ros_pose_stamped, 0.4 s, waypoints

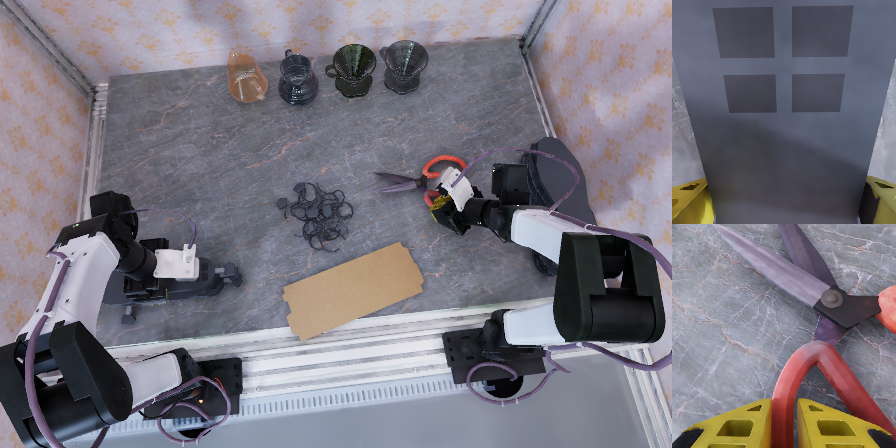R 303 -246 32, 46 54 -70, 71 -70 -8, 10. L 207 350 64, -4 0 -100, -100 1 4, 66. Camera -4 3 878, 33 -2 -94, -11 -99 -2
right_pose: {position: {x: 0.3033, y: -0.2460, z: 0.0316}, orientation: {x: -0.858, y: -0.340, z: -0.340, w: 0.181}}
right_gripper: {position: 0.0104}
left_pose: {position: {x: 0.2073, y: 0.3502, z: 0.0635}, orientation: {x: 0.703, y: -0.711, z: -0.012, w: 0.015}}
left_gripper: {position: 0.0656}

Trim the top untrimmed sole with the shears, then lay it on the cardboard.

right_pose: {position: {x: 0.3184, y: -0.2453, z: 0.0602}, orientation: {x: -0.838, y: -0.357, z: -0.378, w: 0.167}}
right_gripper: {position: 0.0000}
left_pose: {position: {x: 0.2115, y: 0.3511, z: 0.0876}, orientation: {x: 0.703, y: -0.711, z: -0.003, w: 0.003}}
left_gripper: {position: 0.0253}
